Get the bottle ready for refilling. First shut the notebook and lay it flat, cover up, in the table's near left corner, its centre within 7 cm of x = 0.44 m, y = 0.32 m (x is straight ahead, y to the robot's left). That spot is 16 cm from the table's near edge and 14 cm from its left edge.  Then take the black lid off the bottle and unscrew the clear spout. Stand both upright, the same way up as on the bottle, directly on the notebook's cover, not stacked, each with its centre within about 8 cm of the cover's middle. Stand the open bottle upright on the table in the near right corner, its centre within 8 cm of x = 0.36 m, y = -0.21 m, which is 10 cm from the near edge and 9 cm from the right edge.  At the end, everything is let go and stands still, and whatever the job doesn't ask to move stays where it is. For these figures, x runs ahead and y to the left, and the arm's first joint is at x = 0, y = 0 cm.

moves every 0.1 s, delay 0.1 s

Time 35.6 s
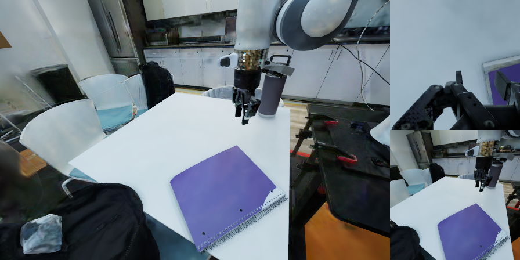C536 R539568361500600500515500401049e619421342

R539448533499517500500
R538449535500517500500
R537449536500517501500
R537449536500518501500
R536449535500518501500
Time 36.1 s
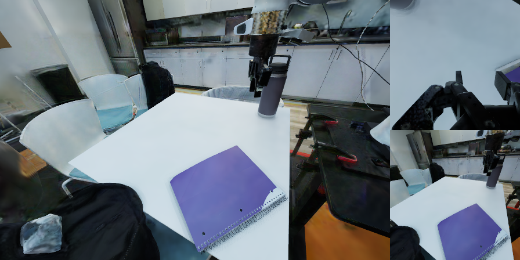C536 R552550375501600500492500400049e638415334

R535450534500519501500
R535452535499519501500
R536454536499520501500
R535461536499518500500
R532468536500517500500
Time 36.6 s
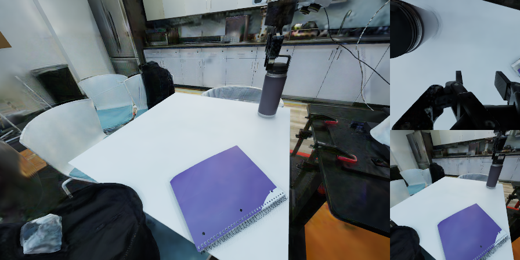C536 R565533388500600500468500405049e652414326

R526474533500514500500
R526480535500514499500
R526484537500513499500
R525487537501512498500
R519490530501509498500
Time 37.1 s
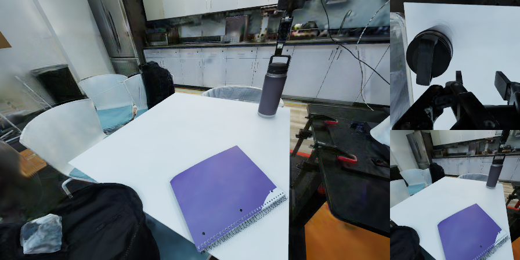C536 R576526399498600499451498413049e657415323

R516492526501507498500
R514494524501506498500
R513494523501506497500
R513495523501505497500
R511495521501504497500
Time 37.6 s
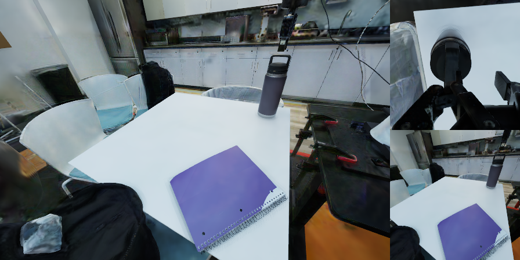C536 R581525405498600499444498417049e658415322

R509495519501503498500
R508496518501503498500
R507496518501503497500
R507496518501503497500
R506496517501502497500
